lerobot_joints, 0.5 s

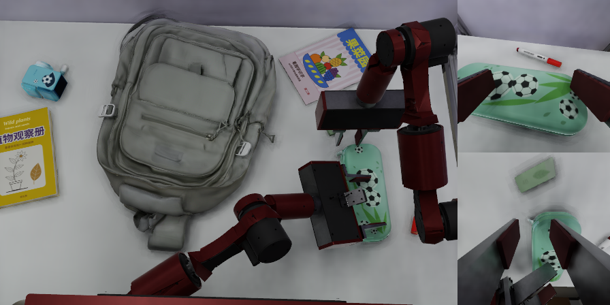R joints 140 -88 -104 -76 16 131 14, 444 -249 72, -12 -1 -99, 4 -100 0, 36. L joints -80 -125 151 -78 1 46 27, 309 -286 67, 19 -86 -48, -98 -22 0, 92. Camera 73 -7 969, 35 1 -94, 3 -100 0
{"right_j1.pos": 139.7, "right_j2.pos": -87.6, "right_j3.pos": -103.6, "right_j4.pos": -76.1, "right_j5.pos": 16.3, "right_j6.pos": 130.9, "right_j7.pos": 13.9, "right_grip.pos": 39, "left_j1.pos": -80.2, "left_j2.pos": -124.6, "left_j3.pos": 151.2, "left_j4.pos": -78.2, "left_j5.pos": 1.1, "left_j6.pos": 46.2, "left_j7.pos": 27.0, "left_grip.pos": 100}

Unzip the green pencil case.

{"right_j1.pos": 138.6, "right_j2.pos": -87.7, "right_j3.pos": -103.9, "right_j4.pos": -78.0, "right_j5.pos": 16.2, "right_j6.pos": 130.9, "right_j7.pos": 14.7, "right_grip.pos": 0, "left_j1.pos": -77.8, "left_j2.pos": -126.0, "left_j3.pos": 148.5, "left_j4.pos": -78.0, "left_j5.pos": 0.9, "left_j6.pos": 46.2, "left_j7.pos": 31.7, "left_grip.pos": 100}
